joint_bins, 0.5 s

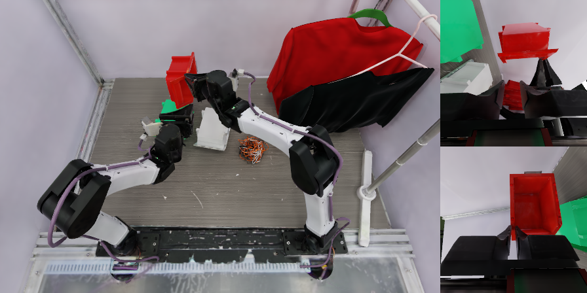R joints 40 116 94 11 15 95, 483 98 273, 89 42 -19, -18 -5 -98, 10. L joints -35 89 37 43 -34 -94, 403 103 194, 99 -1 -13, 13 -2 99, 36. Camera -113 -7 854, 49 1 -87, -1 -100 -1

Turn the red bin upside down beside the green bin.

128 128 129 128 128 127 0 128 128 128 129 128 128 108
